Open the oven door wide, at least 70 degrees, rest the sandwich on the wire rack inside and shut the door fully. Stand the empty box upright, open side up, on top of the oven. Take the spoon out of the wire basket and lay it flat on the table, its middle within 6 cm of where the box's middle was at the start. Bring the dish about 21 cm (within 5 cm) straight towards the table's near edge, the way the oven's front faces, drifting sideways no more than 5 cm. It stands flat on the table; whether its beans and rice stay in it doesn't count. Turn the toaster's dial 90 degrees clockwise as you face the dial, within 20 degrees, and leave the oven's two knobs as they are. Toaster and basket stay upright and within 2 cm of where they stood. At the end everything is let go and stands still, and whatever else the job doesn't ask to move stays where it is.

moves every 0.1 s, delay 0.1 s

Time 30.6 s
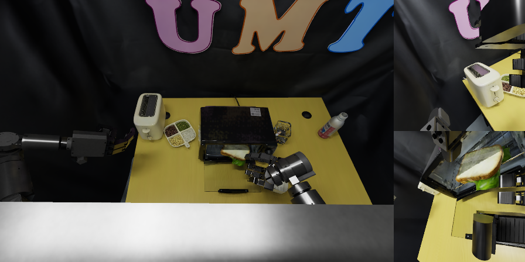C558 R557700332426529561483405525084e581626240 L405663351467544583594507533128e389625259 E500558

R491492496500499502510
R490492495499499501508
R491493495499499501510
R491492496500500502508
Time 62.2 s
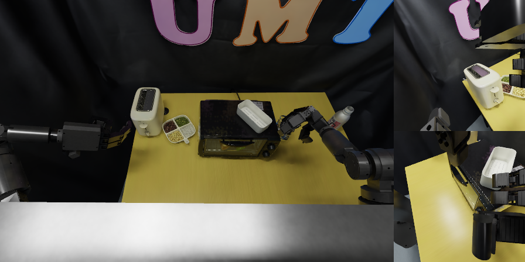C557 R580645346429571499440440446056e598628238 L405649353467544584594507533128e389623264 E500558

R501498500e503501498
hold
hold
hold
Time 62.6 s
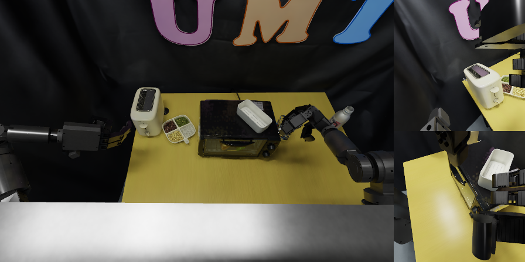C557 R581644346431573500440443443056e600628237 L405649353467544584594507533128e389623264 E500558

hold
R500501501e501500501
R502501505501499499500e501500501
R505502509503499497500e501500502
R507503513504499496500e502500503
R509504516504499494500e502500505
R510504519505499493500e502500506
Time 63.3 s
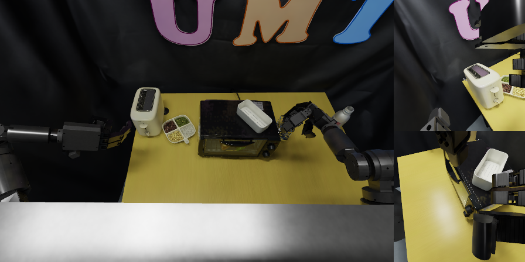C557 R583644350435576502439449440056e601628238 L405649353467544584594507533128e389623264 E500558

R512504522507498493500e503500506
R514505524507497492500e503500506
R515506524507497491500e503500508
R516505525508497491500e504499508
